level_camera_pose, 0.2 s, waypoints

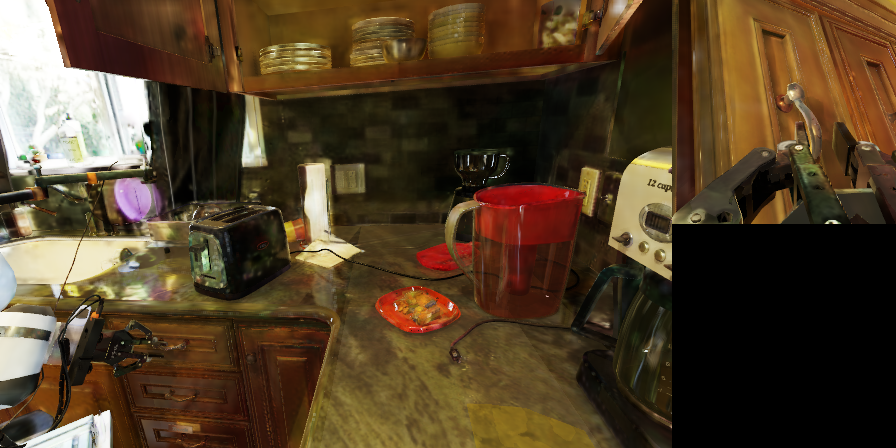R -484 527 712, 77 46 44, -23 85 -48, 22. Camera 606, -2 29 96, 100 6 0
R379632428577546544477585452022

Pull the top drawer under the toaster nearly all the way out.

R379632429577546544477585452022
